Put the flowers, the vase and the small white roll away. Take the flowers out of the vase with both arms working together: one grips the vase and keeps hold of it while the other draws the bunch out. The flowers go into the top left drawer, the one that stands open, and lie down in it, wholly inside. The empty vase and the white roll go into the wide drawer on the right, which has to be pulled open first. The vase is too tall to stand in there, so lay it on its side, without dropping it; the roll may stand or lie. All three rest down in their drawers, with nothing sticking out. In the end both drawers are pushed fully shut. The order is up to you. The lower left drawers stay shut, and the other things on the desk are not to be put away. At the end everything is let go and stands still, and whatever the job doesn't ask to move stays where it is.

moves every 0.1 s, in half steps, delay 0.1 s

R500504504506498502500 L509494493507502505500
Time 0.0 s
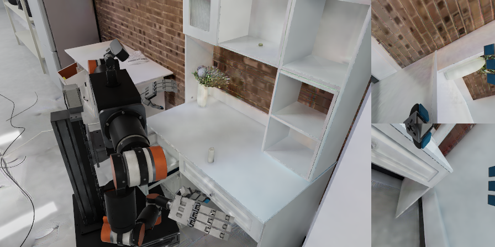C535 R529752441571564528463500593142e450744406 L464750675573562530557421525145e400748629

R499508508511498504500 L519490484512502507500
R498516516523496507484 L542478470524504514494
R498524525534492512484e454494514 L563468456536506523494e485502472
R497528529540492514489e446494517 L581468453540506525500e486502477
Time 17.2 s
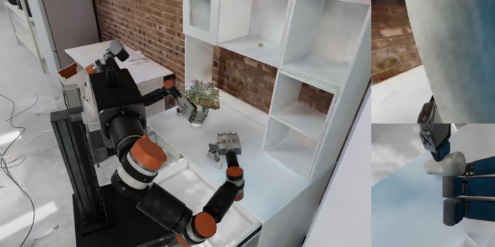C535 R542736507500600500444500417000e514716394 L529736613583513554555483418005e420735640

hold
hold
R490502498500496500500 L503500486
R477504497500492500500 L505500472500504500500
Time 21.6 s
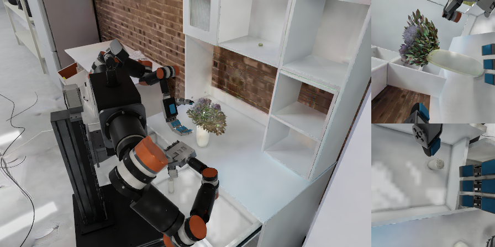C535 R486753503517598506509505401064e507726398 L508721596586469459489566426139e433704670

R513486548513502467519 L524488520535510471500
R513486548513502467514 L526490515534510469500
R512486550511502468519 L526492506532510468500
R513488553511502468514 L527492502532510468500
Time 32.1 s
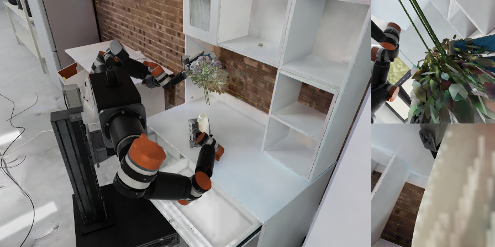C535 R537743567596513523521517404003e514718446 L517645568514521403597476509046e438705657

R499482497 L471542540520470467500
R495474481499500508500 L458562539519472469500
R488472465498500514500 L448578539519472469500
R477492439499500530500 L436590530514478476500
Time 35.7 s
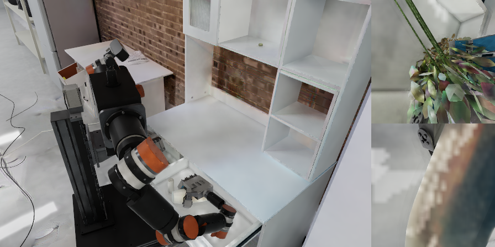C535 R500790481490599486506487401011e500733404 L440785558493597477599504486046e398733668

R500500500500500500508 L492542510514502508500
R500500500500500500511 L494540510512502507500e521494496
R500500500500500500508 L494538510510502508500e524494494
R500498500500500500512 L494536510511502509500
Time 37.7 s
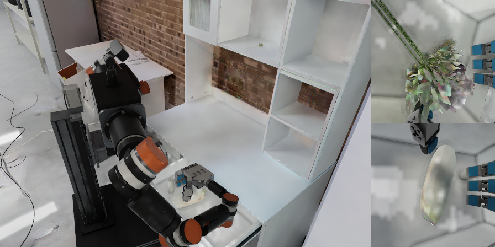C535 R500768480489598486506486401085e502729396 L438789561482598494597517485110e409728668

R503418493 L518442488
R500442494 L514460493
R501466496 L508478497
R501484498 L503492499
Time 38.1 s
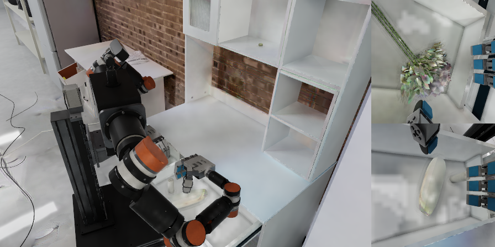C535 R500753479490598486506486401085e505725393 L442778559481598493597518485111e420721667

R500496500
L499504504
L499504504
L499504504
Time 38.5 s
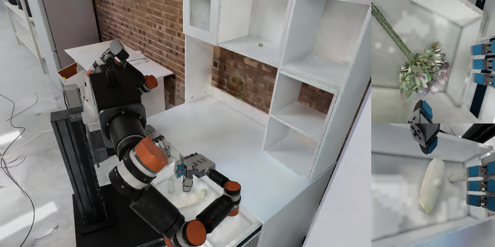C535 R500752479490598486506486401085e505724392 L442778559482598494597517485111e424719665

hold
hold
hold
R493498484501498496470 L497492503494500498460
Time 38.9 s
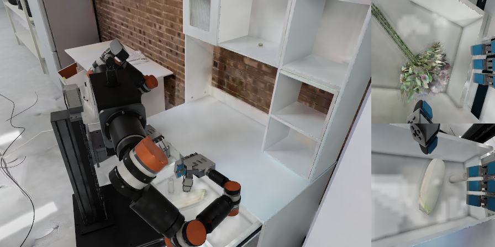C535 R500752479490598486506486401085e505724391 L442778559482598494597517485111e424719666

R487496469503494493469 L493486506488502493460
R473494439505486487505 L485472511476504486491
R460490413507480481500 L480458518464504481487
R454490400508476480500 L468454526463506479500
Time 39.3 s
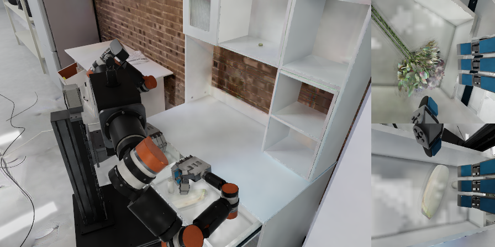C535 R494751466501599490515490402053e500721382 L439770560491596474598504481052e420719670

R452492394508476480500 L461446532460506477500e464506531
R452496394506476479500 L450436534460504477500e470506520
R453500393503476475500 L438430531461504478500
R457508392502474475500 L420442526468502478500
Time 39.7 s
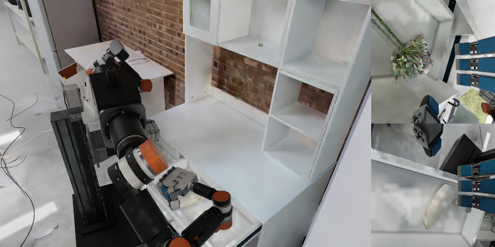C535 R484750443521598499533492406054e489712366 L429755567507583445596479480054e409723676

R462518390500474474500 L405452518473502476500
R479540397494478472500 L395482499486498477500
R493558405490480470500 L390510484498494478500
R515574424489488470500 L395526471510494476500
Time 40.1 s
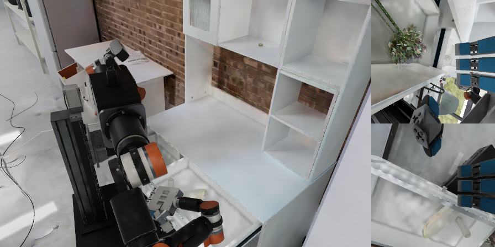C535 R480758421544590503547480414054e478700354 L408750568524573436590458485054e397731673

R535588441486496471500 L404540461519492473500
R545580464492498473500 L418540452526490472500
R548568478494500478500 L431534446531490471500
R542536504496500490500 L450534448534490475500
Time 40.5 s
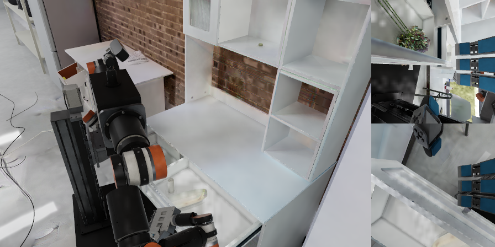C535 R490776412562578498542464417054e475697352 L390759558546577455579441481054e382740663

R537506526 L465536447538488476500
R542500534 L485544453539486479500
R546500536 L496552457540486482500
R547500538 L510560463543486485500
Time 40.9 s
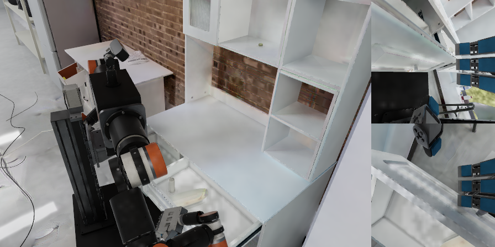C535 R498777418562578497542463417054e481705357 L386770548564576486570436469054e371743654

R547500538 L522566468541484489500
R547500538 L536570474541482489500
R547498538 L543572474542482491500
R549498539 L548568478542482493500
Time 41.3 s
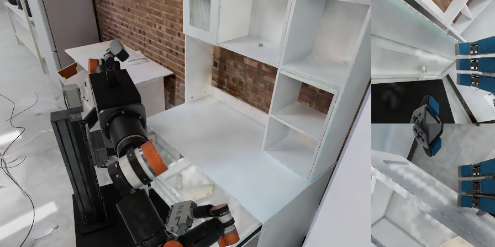C535 R508777426562578497542463417054e490712365 L393786542570569520569442456054e363745644

R547500538 L550564483539482494500
R547500538 L544534503520490497500
R547498538 L539506520
R545498538 L546502536
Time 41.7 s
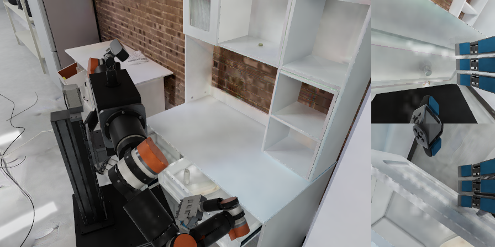C535 R518777434562578497542463417054e499716375 L403794542569562537571449452055e362745639

R545500538 L552500542
R547500538 L565500552
R548498537 L574500558
R546498536 L579500562
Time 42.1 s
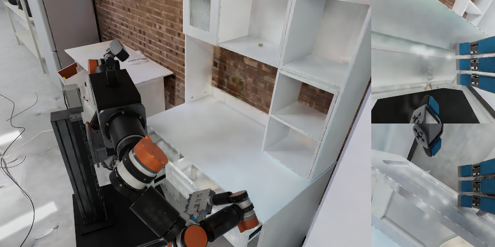C535 R529777442562578498542463417054e508717384 L416794553569562536571449452055e371744649

R545500538 L580500564
R545500538 L582500565
R545498538 L582500563
R542498534 L580500563
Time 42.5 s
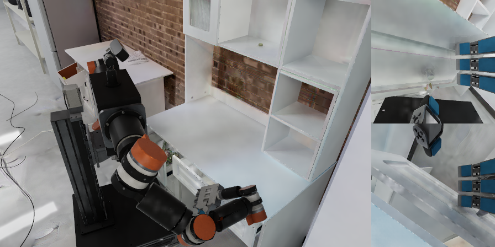C535 R539777450562578497542463417054e515716394 L434794566569562536571449452055e382740661

R537498530 L579498562
R528500522 L562498549
R519500516 L548500537
R511498511 L531500525
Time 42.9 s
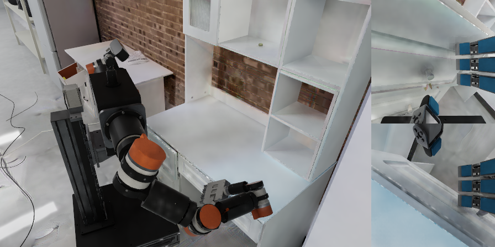C535 R545777455562578498542463417055e519714402 L447794577569562536571448452055e390736668

R506498507 L519498516
L511500509
L509500506
L503500503
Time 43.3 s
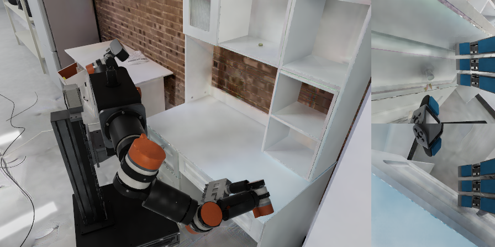C535 R546777455562578497542463417055e520713403 L450794579570562536571448452054e392734669

hold
R493500495 L496498499
R487500490 L489498491
R470496477500500500505 L470496477500498500505
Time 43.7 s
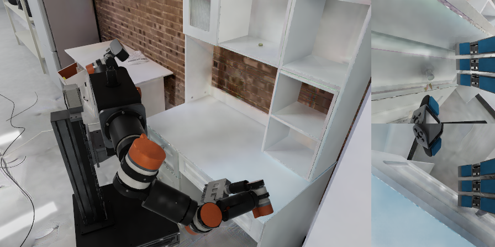C535 R544777454563578498542463417055e518714400 L449794579570562537571448452055e391735669

R458492466500500500505 L456492465500500500505
R446486457500500500523 L444486456500500500523
R438482451500500500522 L438482451499500502522
R440482452500500500528 L438482451499500504528
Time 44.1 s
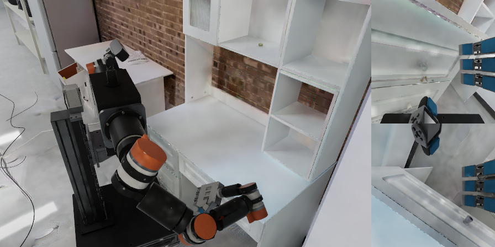C535 R533774446563578497542463417077e512715389 L438791570570561537571448452077e385738665

R445482454500500500521 L444482456499500502520
R463488470500500500515 L461488469500500500514
R479494483500500500509 L475492481500500500508
R490496492 L489496491
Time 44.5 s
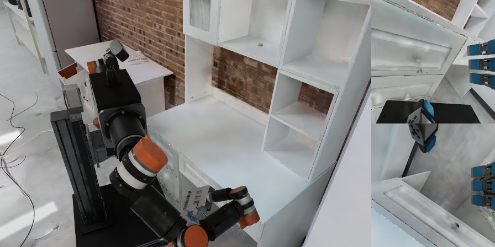C535 R524771439563578498542463417103e506715380 L429788563570561538571449452102e379741661

hold
hold
hold
hold
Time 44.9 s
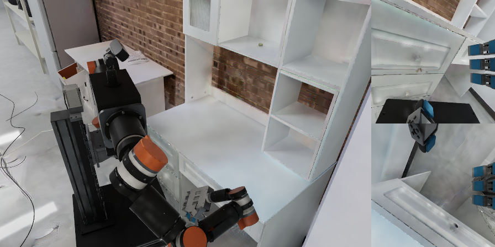C535 R524771438563578498542463417103e505715379 L429788563569561537571449452102e378741660

hold
hold
hold
hold
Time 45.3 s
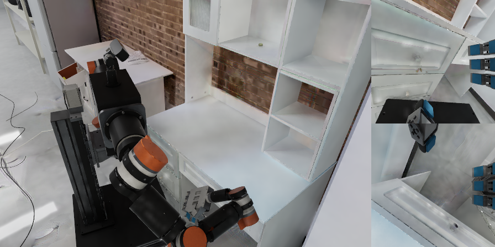C535 R524771438563578498542463417103e505715379 L429788563569561537571449452102e378741660

hold
hold
hold
hold
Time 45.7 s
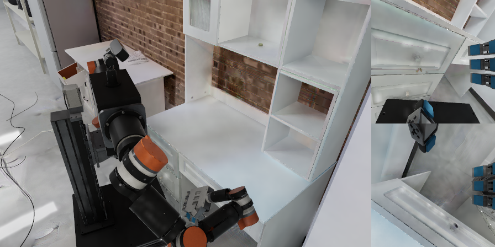C535 R524771438563578498542463417103e505715379 L429788563569561537571449452102e378741660

hold
hold
hold
hold
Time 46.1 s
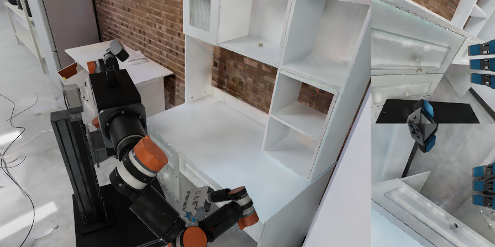C535 R524771438563578498542463417103e505715379 L429788563569561537571449452102e378741660

done
